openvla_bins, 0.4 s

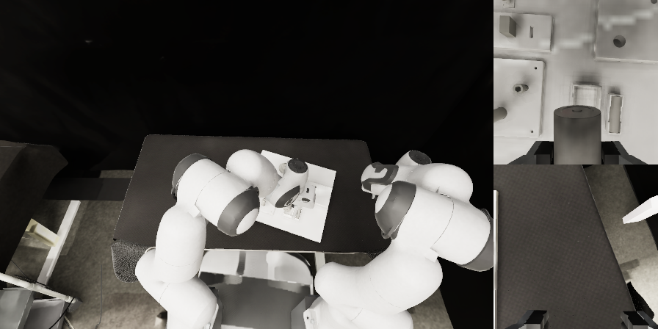R 551 139 1118, -1 57 82, 94 29 -19, 53. L 176 166 1173, 1 57 82, 96 23 -17, 32. Camera 1152, 1 -57 -82

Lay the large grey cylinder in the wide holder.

128 128 128 128 128 128 174 129 133 135 128 129 128 0
